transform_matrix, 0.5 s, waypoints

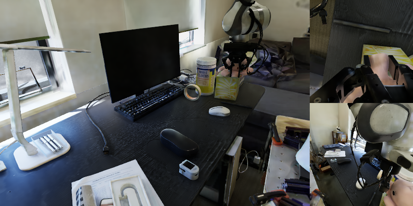R 349 -402 160, 1 -9 -100, 98 18 -1, 33. Camera 161 620 483, 50 -75 -43, -84 -53 -5
matrix: -0.178 0.984 0.006 0.349 0.980 0.178 -0.090 -0.402 -0.089 -0.011 -0.996 0.160; gripper: 0.033

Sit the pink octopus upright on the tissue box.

matrix: -0.167 0.986 0.010 0.358 0.983 0.167 -0.082 -0.403 -0.082 -0.004 -0.997 0.144; gripper: 0.000
